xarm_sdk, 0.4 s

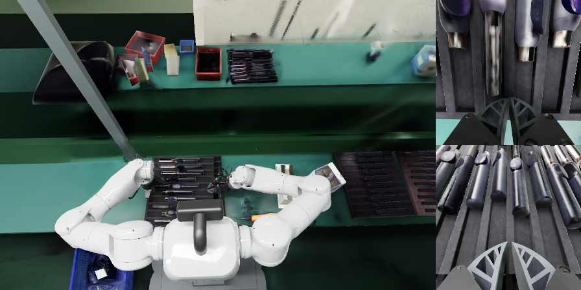R 312 -24 80, 2 69 -73, 100 -3 0, 6. L 321 266 80, 0 0 -100, -100 2 0, 6. Camera -111 -30 1381, 46 -3 -89, -3 -100 2
right.set_servo_cartesian([312.4, -24.4, 79.6, -179.9, -43.3, 88.3])
right.set_gripper_position(60)
left.set_servo_cartesian([321.4, 265.9, 79.6, 179.8, 0.1, -91.1])
left.set_gripper_position(59)

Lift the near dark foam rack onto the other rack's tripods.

right.set_servo_cartesian([326.2, -38.8, 77.7, -180.3, -42.9, 89.9])
right.set_gripper_position(0)
left.set_servo_cartesian([328.6, 250.7, 80.7, 179.9, 0.0, -90.1])
left.set_gripper_position(0)
